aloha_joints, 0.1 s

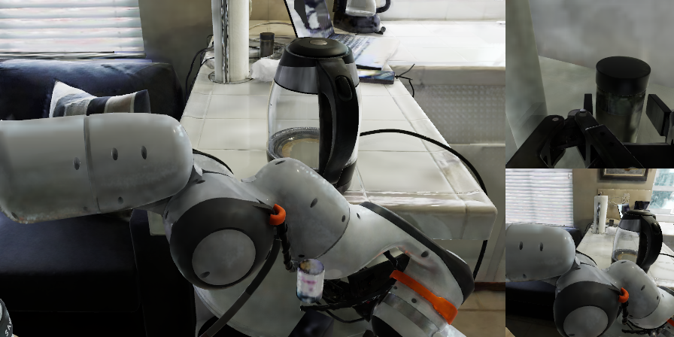R joints -46 90 -6 -50 76 86 37, 583 -297 52, 54 82 -19, 83 -56 -2, 56. Camera -187 -509 753, 77 41 -49, 47 -88 0
[-0.811, 1.576, -0.110, -0.880, 1.333, 1.500, 0.652, 0.64]

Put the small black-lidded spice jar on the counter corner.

[-0.825, 1.557, -0.095, -0.919, 1.339, 1.500, 0.626, 0.64]
